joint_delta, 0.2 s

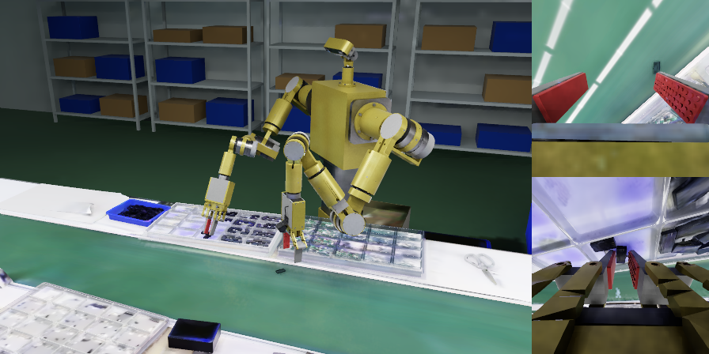R joints -52 108 -153 69 13 -75 28, 576 28 41, 39 31 -87, -63 78 0, 18. L joints -121 -83 108 -117 -26 143 -33, 408 429 113, 0 -1 -100, -1 -100 1, 83. Camera 958 1672 870, -33 -88 -34, -94 35 0

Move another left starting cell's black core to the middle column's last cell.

R500501500500499499500510
